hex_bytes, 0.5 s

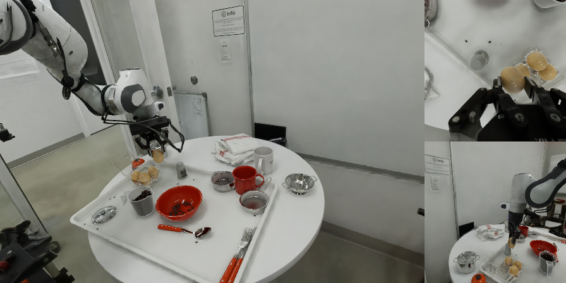R -286 436 843, 2 100 7, -96 4 -27, 40. Camera 583, -6 44 90, 99 13 0

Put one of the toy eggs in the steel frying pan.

C913A67867FE67C807FDA
